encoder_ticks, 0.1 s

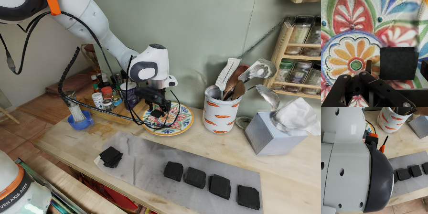R joints -8 29 -10 -114 18 141 -29, 575 -167 18, 0 10 -99, 6 99 10, 76. Camera 34 -536 524, 68 44 -58, 49 -87 -7
1956,2373,1937,748,2250,3649,1723,76

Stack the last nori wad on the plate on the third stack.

1957,2367,1936,742,2249,3647,1724,76
